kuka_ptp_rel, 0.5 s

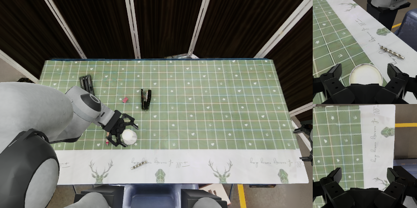R joints -14 -25 -31 -150 -16 126 13, 280 -534 245, 0 0 -100, -100 1 0, 85. L joints -21 15 19 -146 -55 115 117, 316 99 73, -38 -68 -63, -88 47 2, 85. Camera 177 -26 860, 36 2 -93, 4 -100 0

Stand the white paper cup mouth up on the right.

L: PTP_REL {A1 -0.08, A2 0.41, A3 -0.31, A4 -0.06, A5 -0.60, A6 0.08, A7 0.30}
